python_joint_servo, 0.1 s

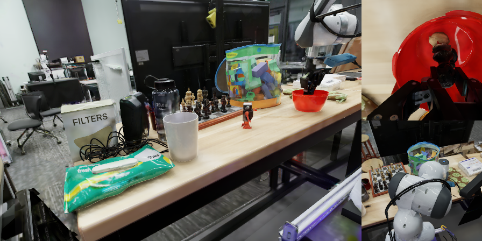R joints -4 -8 -40 -144 -4 148 -35, 360 -345 73, 15 -9 -99, 12 99 -7, 29. Camera -66 584 277, 82 -47 -31, -52 -85 -9
arm.servo_j([-0.077, -0.136, -0.706, -2.512, -0.066, 2.578, -0.619])
arm.gripper.move(0.029)

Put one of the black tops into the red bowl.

arm.servo_j([-0.078, -0.142, -0.706, -2.508, -0.071, 2.568, -0.625])
arm.gripper.move(0.048)
